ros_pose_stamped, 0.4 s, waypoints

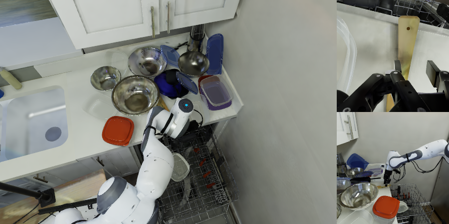R 590 400 45, -7 25 -97, -99 -13 4, 41. Camera 360 -75 1187, 19 42 -89, 92 -38 1
pose: {position: {x: 0.5902, y: 0.3996, z: 0.0445}, orientation: {x: -0.744, y: 0.655, z: 0.111, w: 0.072}}
gripper: {position: 0.0415}

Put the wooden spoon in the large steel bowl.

pose: {position: {x: 0.5972, y: 0.4087, z: 0.0161}, orientation: {x: -0.744, y: 0.658, z: 0.094, w: 0.076}}
gripper: {position: 0.0419}
